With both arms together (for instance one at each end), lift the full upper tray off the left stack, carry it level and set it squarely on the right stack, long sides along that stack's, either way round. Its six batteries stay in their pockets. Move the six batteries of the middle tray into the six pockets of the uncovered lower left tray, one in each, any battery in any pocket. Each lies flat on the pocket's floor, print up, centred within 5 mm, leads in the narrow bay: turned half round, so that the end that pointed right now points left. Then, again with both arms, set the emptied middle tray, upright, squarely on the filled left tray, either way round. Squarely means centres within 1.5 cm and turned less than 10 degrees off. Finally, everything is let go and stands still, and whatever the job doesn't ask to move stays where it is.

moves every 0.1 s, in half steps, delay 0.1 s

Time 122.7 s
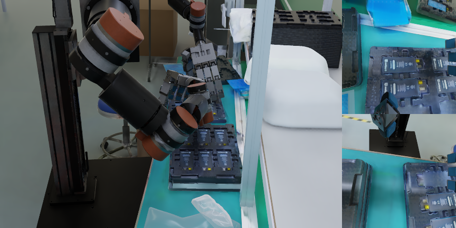C528 R498699635469592477453464419137e505657521 L532704696521595524556509418139e498622792 E500536

R506514501 L496516496e490528499
R504518500 L498518498e486532501
R504514500 L496516500
R504508500 L496510500
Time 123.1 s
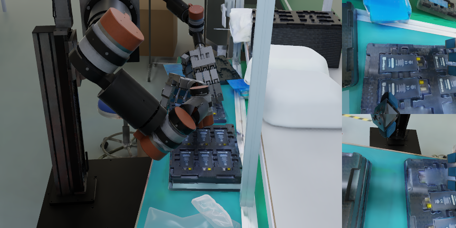C528 R500702635469592476454463419137e504658523 L532708695521595524556509418139e497626791 E500535

R508504501 L496506500
R510502501 L494502499
R508500501 L492500501
R506498501 L492500501
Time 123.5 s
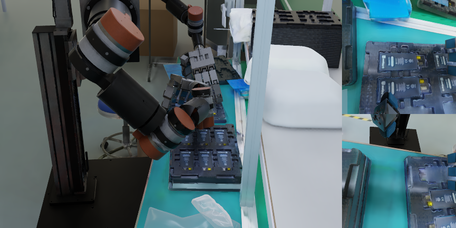C528 R501703635469592476454463419137e503658524 L531708695521595524557508418139e496627791 E500535

R504500500 L496500500
hold
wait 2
R504498500 L496498500
R504494500 L496496500
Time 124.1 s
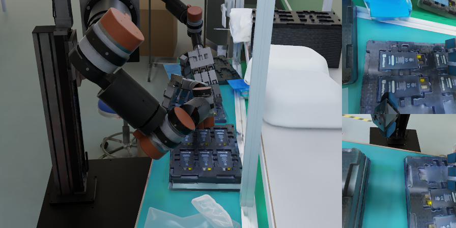C528 R501703635468592476454463419137e503658524 L530708695521595524557508418139e496627792 E500536

R504490500 L498490500
R504486500 L498486500
R502484500 L496482500e495496510
R502482498 L496482502e495498510
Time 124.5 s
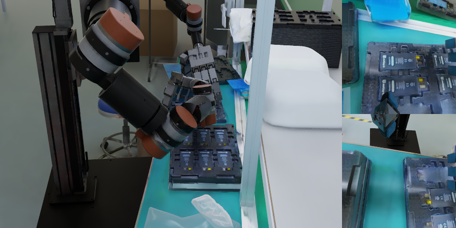C528 R501700635468592476454463419137e505657524 L530706695521595524557508418139e497625793 E500536

R500490504 L494490505
R495498510 L489498509
R484502519 L480500518
R478502526 L472502528
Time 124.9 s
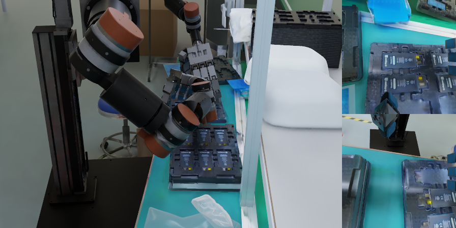C528 R500699637468592476454463419137e506656524 L529704696521595524557508418139e495625795 E500536

R471500534 L465502533
R469500538 L463502537
R467502537 L461502539e463502539
R467502537 L461502539e463502539
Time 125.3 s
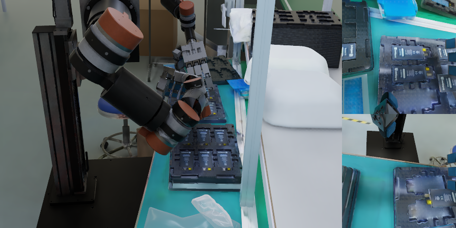C528 R493699644468592476454463419137e507655529 L522704703522595524556508418139e490624802 E500536

R471500534 L465502533
R475500530 L469502530
R482500521 L476502522
R489502513 L483502515
